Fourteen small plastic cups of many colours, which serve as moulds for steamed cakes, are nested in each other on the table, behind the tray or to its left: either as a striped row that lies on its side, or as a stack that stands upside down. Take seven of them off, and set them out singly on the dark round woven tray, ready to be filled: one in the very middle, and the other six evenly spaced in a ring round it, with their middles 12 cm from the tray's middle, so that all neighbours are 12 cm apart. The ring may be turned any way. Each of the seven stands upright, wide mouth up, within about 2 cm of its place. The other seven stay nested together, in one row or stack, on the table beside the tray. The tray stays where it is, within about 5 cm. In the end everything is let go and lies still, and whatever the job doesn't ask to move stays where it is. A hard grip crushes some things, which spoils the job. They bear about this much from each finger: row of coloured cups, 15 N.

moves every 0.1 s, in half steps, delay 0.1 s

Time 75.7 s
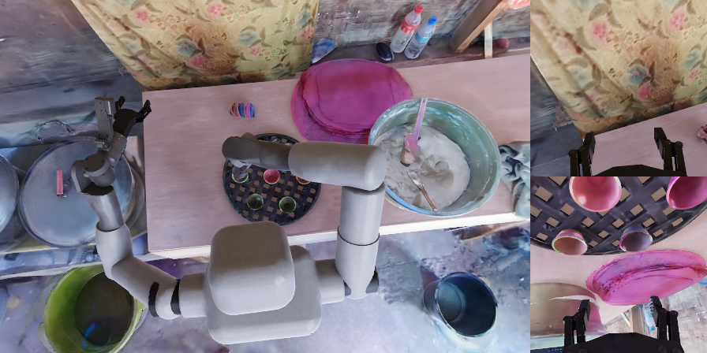C573 R517745345546583531449496586072e548647297 L400710375513525596599502486073e389745254

hold
hold
hold
hold
hold
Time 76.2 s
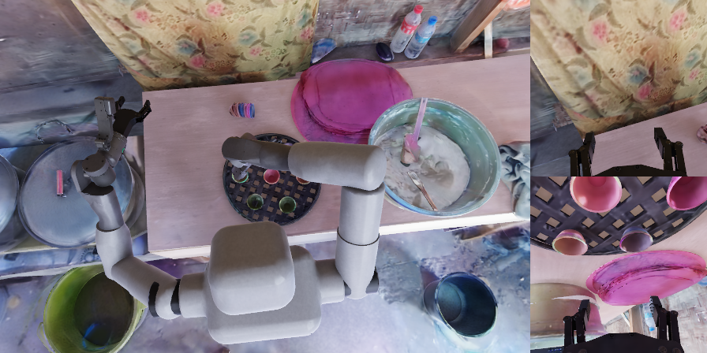C573 R517745345546583531449496586072e548647297 L400710375513525596599502486073e389745254

hold
hold
hold
hold
hold
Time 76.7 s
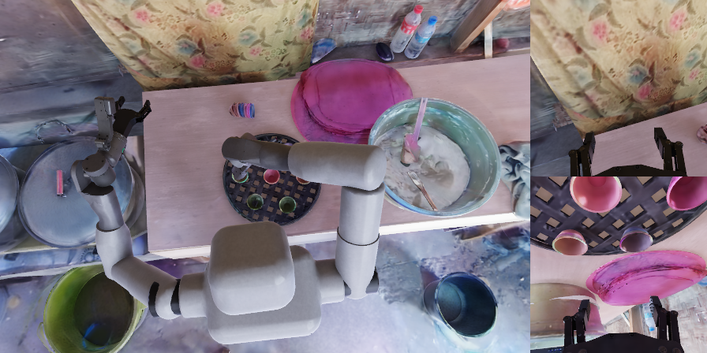C573 R517745345546583531449496586072e548647297 L400710375513525596599502486073e389745254

done
